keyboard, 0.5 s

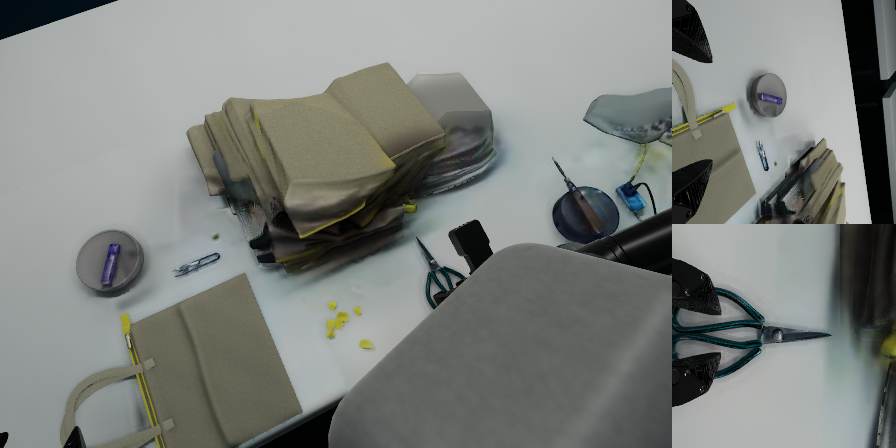R 234 843 159, -12 96 24, 89 0 45, 38. L -405 636 -69, -7 57 82, 100 1 8, 92. Camera 860, 0 94 34, 100 0 0

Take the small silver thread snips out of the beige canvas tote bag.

R> a1 r10 w1 z2 L> d2 f3 w5 k1 e1
